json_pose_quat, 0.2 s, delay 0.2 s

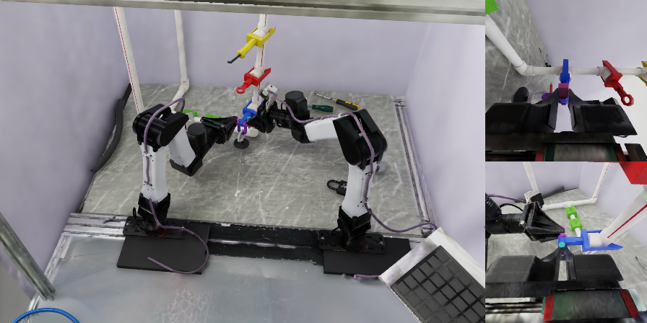R 349 32 177, 40 89 -20, 91 -41 1, 11. L 371 97 153, 93 -37 1, -2 -1 100, 19. Camera -740 -45 1165, 67 7 -74, 9 -100 -1
{"right": {"position": [0.349, 0.032, 0.177], "rotation": [0.341, -0.648, -0.423, -0.534], "gripper": 0.011}, "left": {"position": [0.371, 0.097, 0.153], "rotation": [0.584, 0.585, 0.391, 0.405], "gripper": 0.019}}

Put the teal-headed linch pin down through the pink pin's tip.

{"right": {"position": [0.349, 0.032, 0.173], "rotation": [0.340, -0.649, -0.423, -0.533], "gripper": 0.000}, "left": {"gripper": 0.000}}
